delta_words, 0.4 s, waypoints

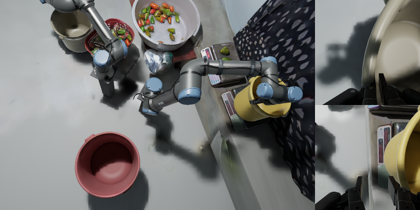R 805 1083 362, 0 98 18, 96 -5 29, 39. L -569 1661 1394, 19 98 2, 32 -4 -95, 8. Camera 2000, 16 95 27, 99 -17 0

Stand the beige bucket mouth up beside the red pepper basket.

R right 0 open 1 L right 2 down 25 away 3 tipnear 1 close 7
